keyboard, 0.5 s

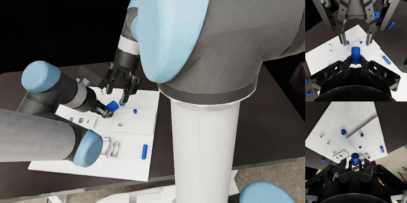R -133 574 560, -33 86 -38, 75 0 -66, 61. L -170 605 520, 33 87 38, 75 0 -66, 30. Camera 708, -2 74 68, 100 2 0

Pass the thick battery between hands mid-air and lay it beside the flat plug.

R> d70 f59 s86 i1 q26 x25 L> a46 f1 s9 x29
